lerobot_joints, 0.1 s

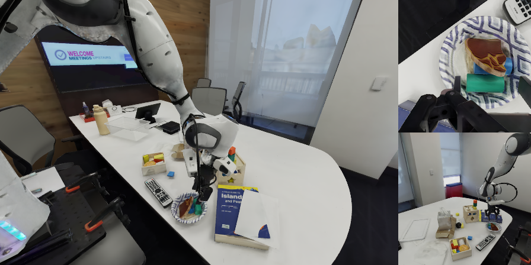R joints -18 47 -10 -109 16 135 -3, 449 -235 95, -28 22 -93, 62 79 0, 71. Camera 114 -529 591, 70 57 -43, 63 -77 -1
{"j1.pos": -18.4, "j2.pos": 46.8, "j3.pos": -10.2, "j4.pos": -109.2, "j5.pos": 15.7, "j6.pos": 134.6, "j7.pos": -2.9, "grip.pos": 81}

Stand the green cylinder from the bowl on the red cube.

{"j1.pos": -19.1, "j2.pos": 50.3, "j3.pos": -9.8, "j4.pos": -105.0, "j5.pos": 16.6, "j6.pos": 132.4, "j7.pos": -1.3, "grip.pos": 82}
